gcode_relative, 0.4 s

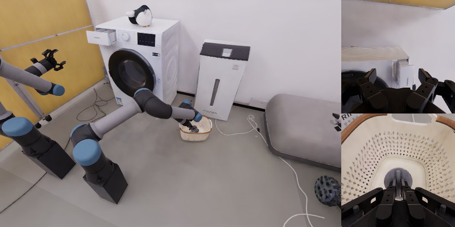R 704 -655 100, 34 -55 -76, -85 -52 0, 8. L 519 375 710, 99 -8 14, -14 1 99, 85. Camera -239 -771 1142, 69 25 -68, 34 -94 0

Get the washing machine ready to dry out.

T1 G91 G1 X0.6 Y0.0 Z1.2 A0.0 B0.0 C0.0 S0.0
